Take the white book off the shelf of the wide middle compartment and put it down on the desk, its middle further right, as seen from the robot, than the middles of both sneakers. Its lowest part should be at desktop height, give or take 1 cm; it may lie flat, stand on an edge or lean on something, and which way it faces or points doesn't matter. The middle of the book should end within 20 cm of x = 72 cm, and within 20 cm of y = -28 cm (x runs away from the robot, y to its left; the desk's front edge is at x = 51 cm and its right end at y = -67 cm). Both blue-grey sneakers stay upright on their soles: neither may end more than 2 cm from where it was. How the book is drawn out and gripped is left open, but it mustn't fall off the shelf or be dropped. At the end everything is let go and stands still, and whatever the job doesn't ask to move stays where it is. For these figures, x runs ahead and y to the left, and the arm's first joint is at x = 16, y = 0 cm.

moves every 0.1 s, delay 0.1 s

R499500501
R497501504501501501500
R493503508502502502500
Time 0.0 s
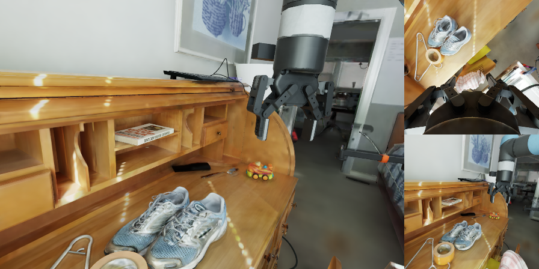C516 R538528335500600497597501525085

R488505514503503503500
R483508520503505504500
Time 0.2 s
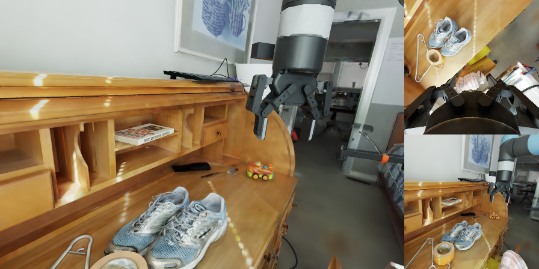C516 R537528336499600499597501524085

R478511526504507506500
R473514531505508507500
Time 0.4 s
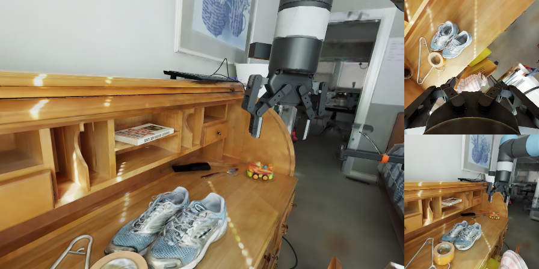C516 R535529339497600500598503522085

R469516536506509509500
R465518541507511510500
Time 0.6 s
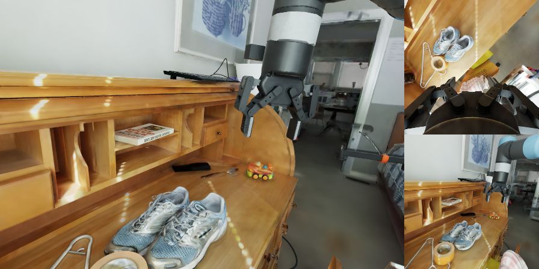C516 R531530343494600503598506519085

R462519545508512511500
R460521548508513513500
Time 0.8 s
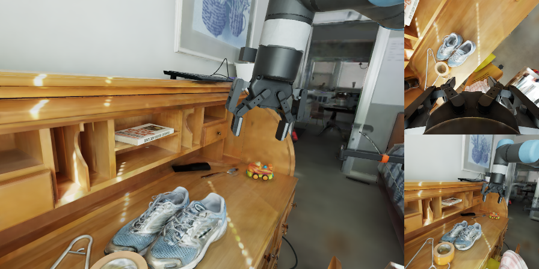C516 R527532348489599507599510514085

R457522551509514514500
R456522552509514516500
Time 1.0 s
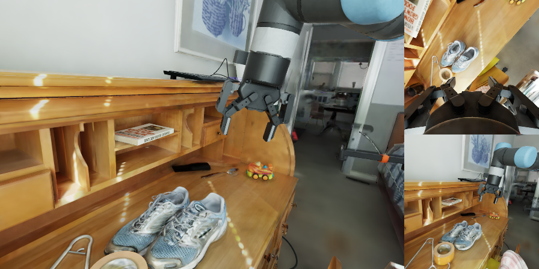C516 R522534354484598511598515509085

R455523553509514517500
R455522552509515518500
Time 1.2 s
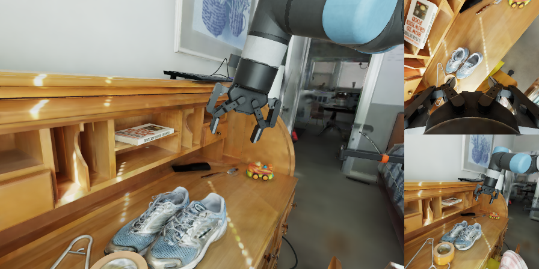C516 R515537362477596518597523503085

R455522551509515519500
R456522550509515520500
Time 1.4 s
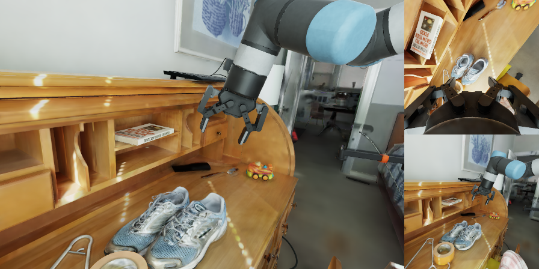C516 R511539367472594522596528500085

R457522548508515521500
R459521545508514522500
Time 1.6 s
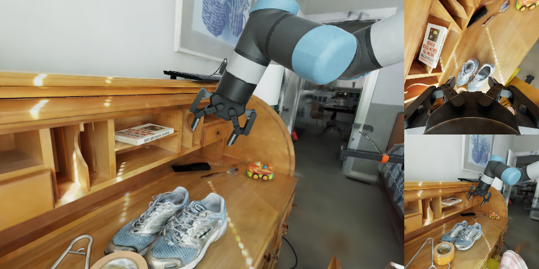C516 R505541373466590528593537495085

R461520541508514523500
R464519537507513524500
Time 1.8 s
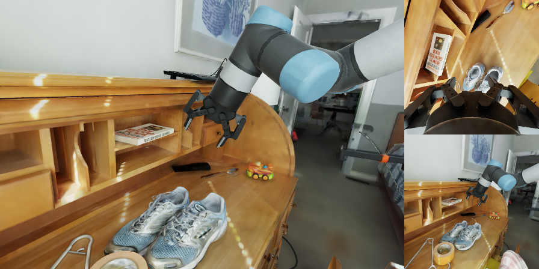C516 R500543379460585533589546491085

R466517533507512525500
R469516529506511525500
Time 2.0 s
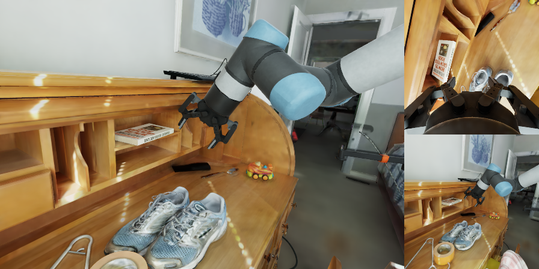C516 R495545384453579538583555488085

R473515524506511525500
R476513519506510525500
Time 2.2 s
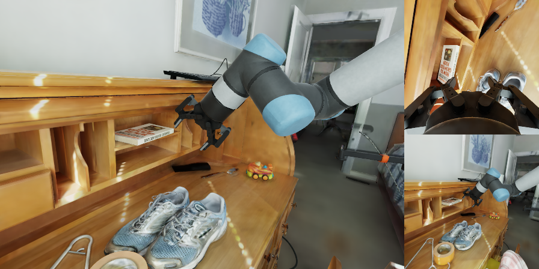C516 R491546387447573543576564486085

R480512514505509525500
R483511509505508524500
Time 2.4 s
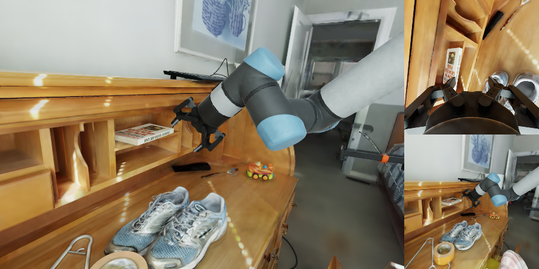C516 R488547390441566547568572485085

R486509505504506524500
R489508500504505523500
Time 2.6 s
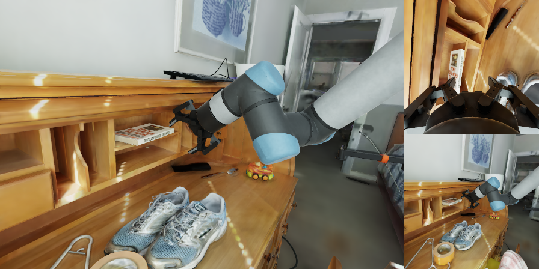C516 R486548391436558551560579485085

R491507496504504523500
R494506493503504522500
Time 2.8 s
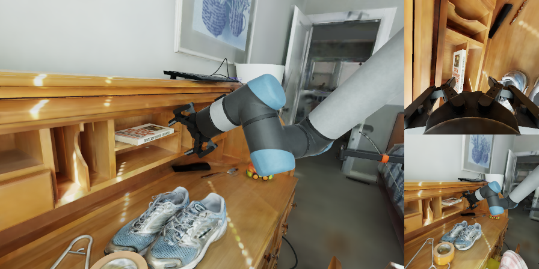C516 R484548391432550553551585485085

R496506490503503521500
R499505487502502520500
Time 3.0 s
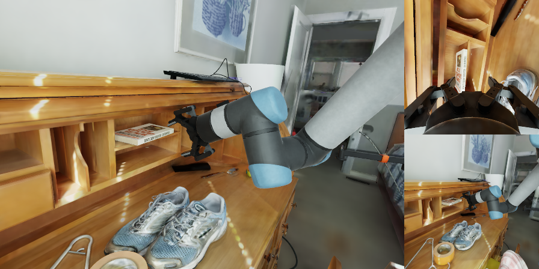C516 R483549391428543555543589486085

R500504485502501519500
R502504484502501517500
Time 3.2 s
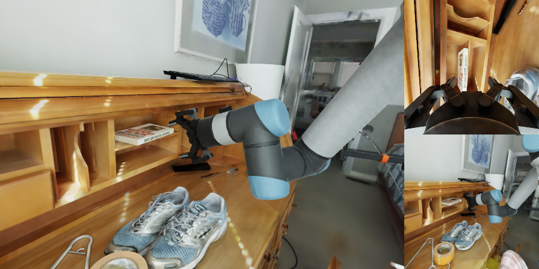C516 R483549389426536556535593487085

R503503484502500516500
R504503484502500514500
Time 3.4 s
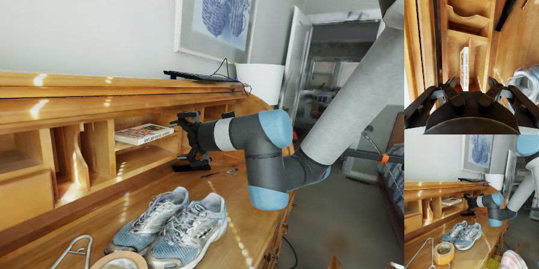C516 R483549387423530557528595488085

R504503484501500512500
R504503485501500510500
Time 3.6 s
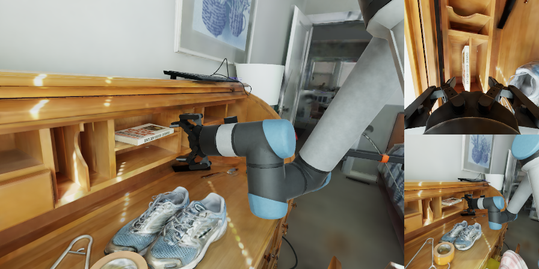C516 R483549386422524557522597489085

R504503487500500508500
R503502489500499507500
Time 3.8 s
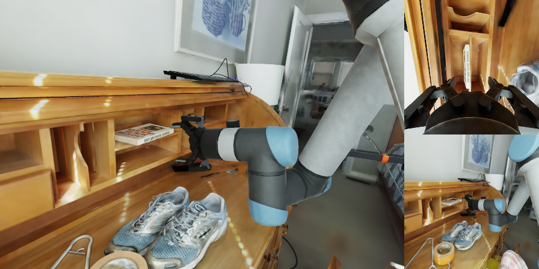C516 R484549384421521557518598490085

R503503491500499505500
R502503494500499503500
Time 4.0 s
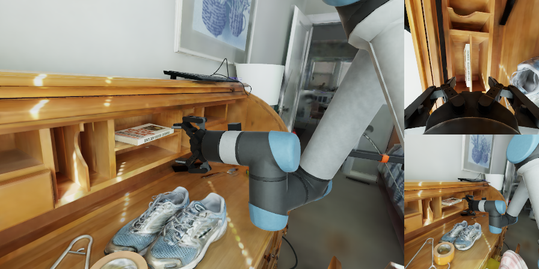C516 R484549383420518557515598490085

R502503496
R502503498
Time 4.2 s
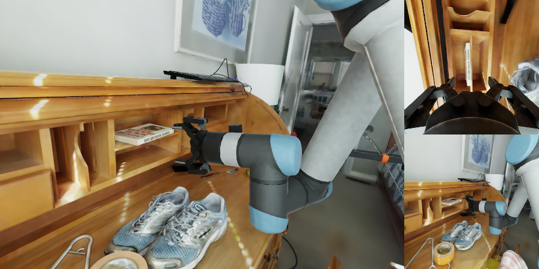C516 R484549382419517557514599491085

R501503499
R501503499
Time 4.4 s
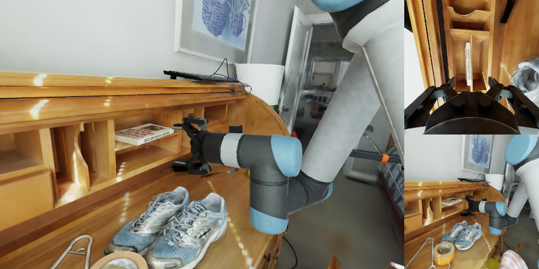C516 R484549382419517557514599491085

R501503499
R501502499
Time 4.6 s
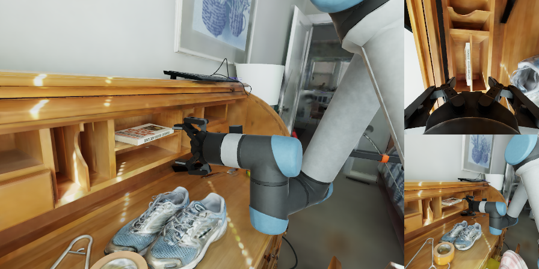C516 R484549382419517557514599491085

hold
hold
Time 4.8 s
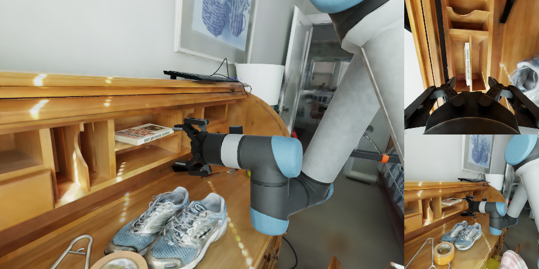C516 R485549382419517557514599490085

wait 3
R495499503500500500495
R490499505500500500495
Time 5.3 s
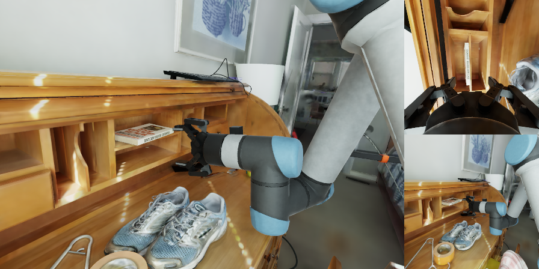C516 R485550382419517557514598490085

R485499507500500500490
R481499509500500500490
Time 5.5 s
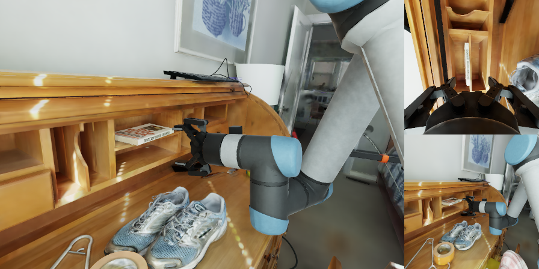C516 R484550383419518557514598490081

R479499509500500500489
R478499510500500500490
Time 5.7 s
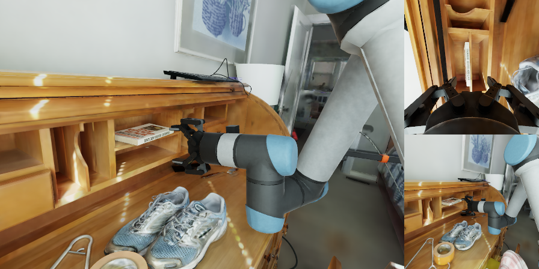C516 R481549384419518557514598490076

R478498510500500500490
R478498509500500500490
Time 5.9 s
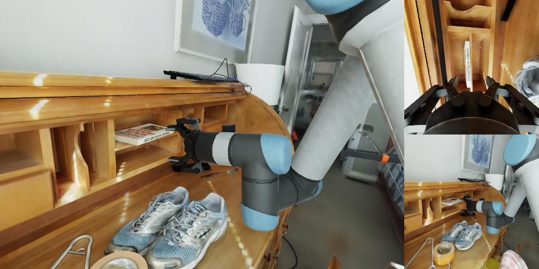C516 R479549385420518557514598490071

R483499507500500500495
R483499507500500500490
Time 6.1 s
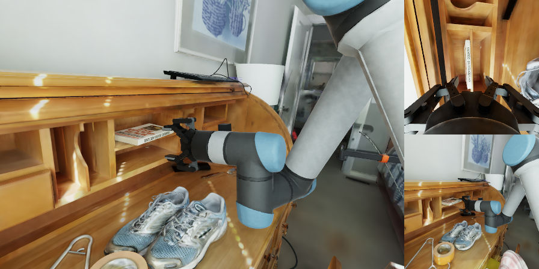C516 R477549386420518557514598490066

R484499506500500500494
R485499506500500500495
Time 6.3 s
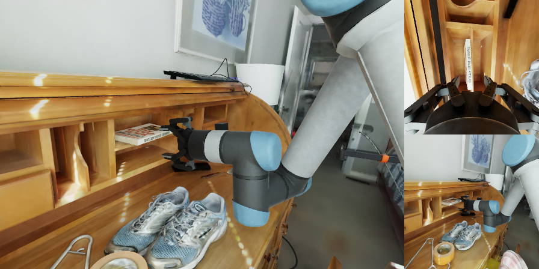C516 R475549387420518557514598489065

R485499506500500500490
R486499506501500500494
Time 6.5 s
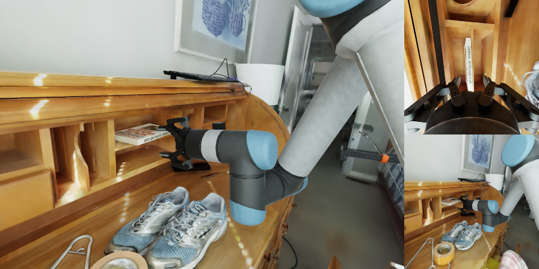C516 R473549388420518557515598489060

R486499505
R488499504
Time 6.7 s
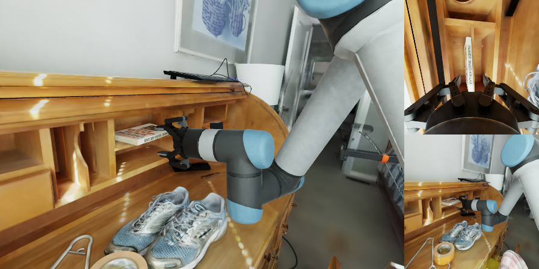C516 R472549388420518557515598490056

R489499504500500500495
R489499504500500500495
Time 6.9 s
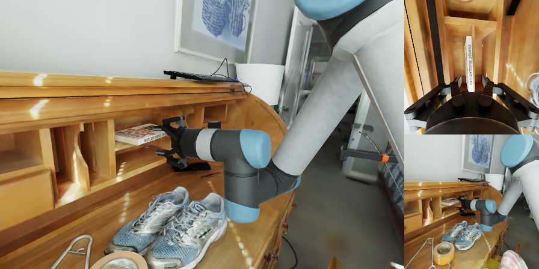C516 R471549389420518557515598490055

R490499504500500500495
R490499504
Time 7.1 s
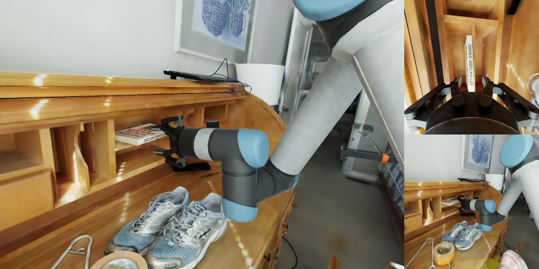C516 R470549389420518557515598490052

R491499503
R491499503
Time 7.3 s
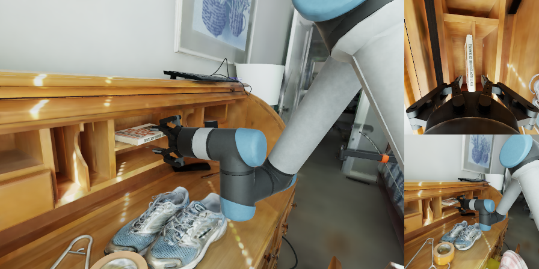C516 R469549390420518557515598490051

R492500503
R492500503
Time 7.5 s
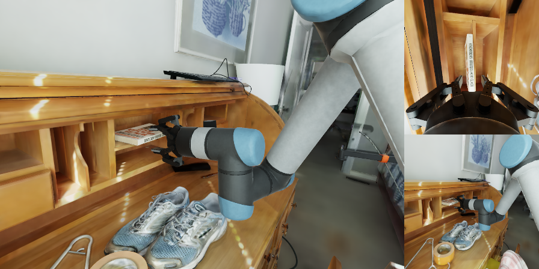C516 R468549390420518557515598490051

R493500502
R494500502
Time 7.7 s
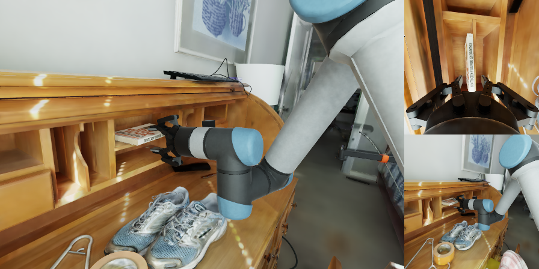C516 R467549391420518557515598490051

R494500502
R494499502
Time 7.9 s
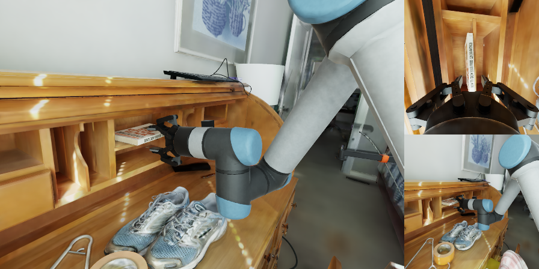C516 R467549391420518557515598490051

R494499502500499500493
R494499502500499500493
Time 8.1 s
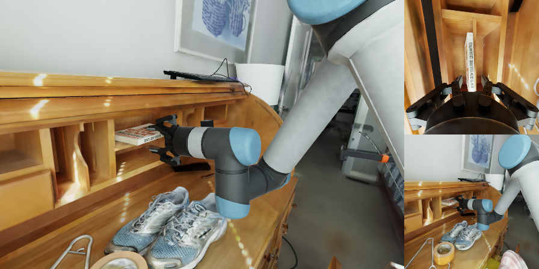C516 R466549391420518557515598490051

R495500502500500500493
R495500502
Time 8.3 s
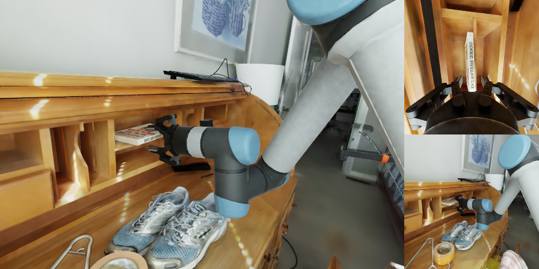C516 R466549392420518557515598489044

R495500502
R495500502
